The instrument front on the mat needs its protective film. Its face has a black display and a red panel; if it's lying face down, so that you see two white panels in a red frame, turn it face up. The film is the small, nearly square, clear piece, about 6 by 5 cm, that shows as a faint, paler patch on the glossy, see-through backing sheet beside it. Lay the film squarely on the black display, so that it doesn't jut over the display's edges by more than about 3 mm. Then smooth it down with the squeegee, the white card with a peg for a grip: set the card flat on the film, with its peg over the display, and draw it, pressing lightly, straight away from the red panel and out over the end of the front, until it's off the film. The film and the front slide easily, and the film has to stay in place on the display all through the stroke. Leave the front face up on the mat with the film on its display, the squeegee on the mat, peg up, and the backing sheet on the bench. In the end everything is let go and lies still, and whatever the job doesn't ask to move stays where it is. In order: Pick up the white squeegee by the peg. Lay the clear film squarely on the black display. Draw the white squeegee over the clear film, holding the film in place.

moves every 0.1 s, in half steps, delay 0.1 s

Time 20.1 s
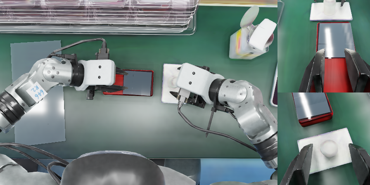C587 R522707271434572523533500594048e573667221 L495708270583556495496497400023e428666239

R517450483 L512464507504502492500
R511462487 L515464509505502490500
R509466489 L519448509507502490500
R513466485 L519432509507502490500
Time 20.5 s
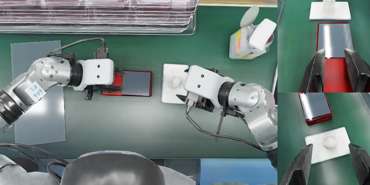C587 R524701269434572523533501594048e575663219 L494707270582557494496496400023e427665239

R513474487 L518432507507502490500
R506482494 L520444507505502488500
R502490498 L518456507505502488500
R502494496 L517458509507502488500
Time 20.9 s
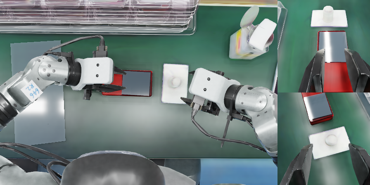C587 R526697267434571523533500594048e576661217 L494701270582557494496496400023e426662239

R504496496 L517460509507502490500
R504498496 L517460509507502490500
R504498498 L516460507507502490500
R502498498 L516462507507502490500
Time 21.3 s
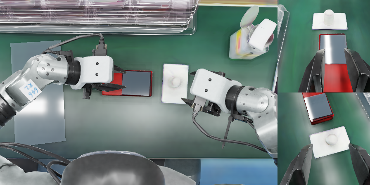C587 R526696267434571523533500594048e577661217 L494698270582557494496496400023e426661240

L516466507507502490500
L516470507507502490500
L516472507507502490500
L517472509507502488500
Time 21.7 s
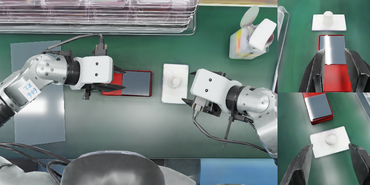C587 R526696266434571523533501594048e577660217 L494697270582557494496496400023e425661240

L517474509507502488500
L514478507505502490500
L508488506
L504494502
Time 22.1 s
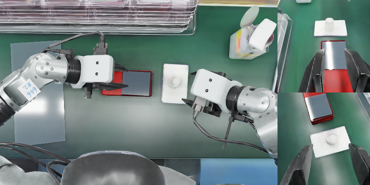C587 R526696266434571523533501594048e577660217 L496694271584553495495499400023e425661240

hold
hold
hold
hold
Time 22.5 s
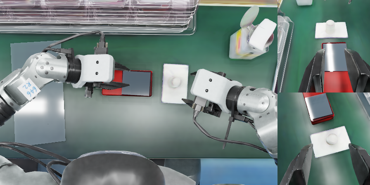C587 R526696266434571523533501594048e577660217 L496694271585553495495499400023e426661240

hold
hold
hold
hold
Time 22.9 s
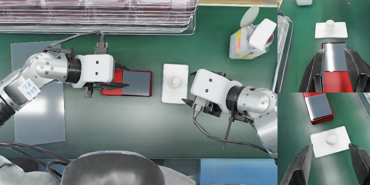C587 R526696266434571523533501594048e577660217 L496694271585553495495499400023e426661240

hold
hold
hold
hold
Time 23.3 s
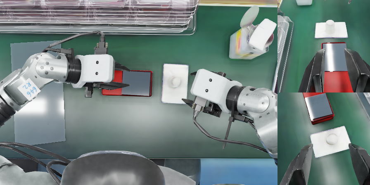C587 R526696266434571523533501594048e577660217 L496694271585553495495499400023e426661240

hold
hold
hold
hold
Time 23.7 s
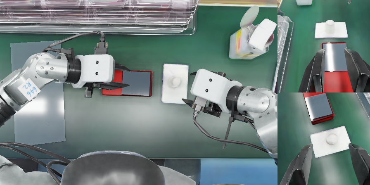C587 R526696266434571523533501594048e577660217 L496694271585553495495499400023e426661240

done
